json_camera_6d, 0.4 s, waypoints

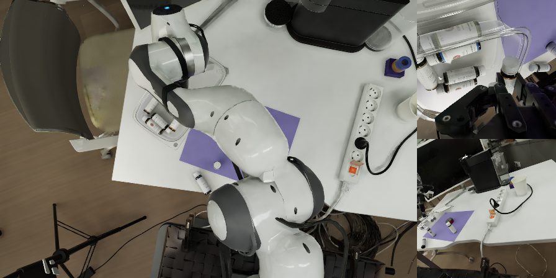R -89 -70 1083, 2 67 74, 74 49 -46, 21. Camera 1159, -1 -10 -99
{"arm": {"position": [-0.089, -0.070, 1.083], "rotation": [0.673, -0.559, 0.485, 0.740, 0.492, -0.459], "gripper": 0.021}}

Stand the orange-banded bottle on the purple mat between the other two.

{"arm": {"position": [-0.051, -0.045, 1.036], "rotation": [0.921, -0.293, 0.258, 0.386, 0.593, -0.707], "gripper": 0.000}}
